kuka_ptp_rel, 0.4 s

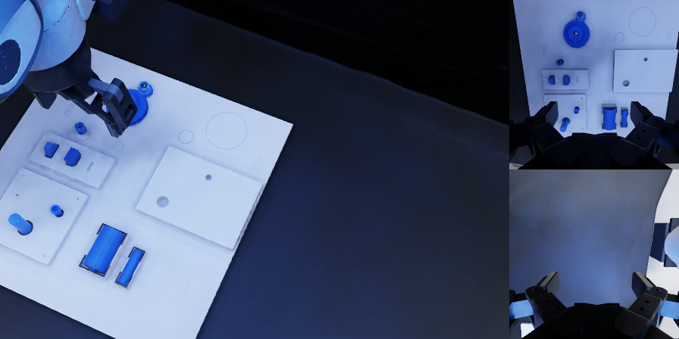R joints 0 -41 0 -154 0 111 44, 322 -254 298, -3 0 -100, -100 0 3, 85. L joints 4 -12 0 -146 1 134 -37, 433 280 199, 0 1 -100, -8 -100 -1, 85. Camera 196 -13 787, 37 13 -92, 33 -94 0

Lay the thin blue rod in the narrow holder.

L: PTP_REL {A1 -0.25, A2 0.07, A3 0.27, A4 0.10, A5 0.09, A6 -0.02, A7 -0.02}
L: GRIP(85.0)
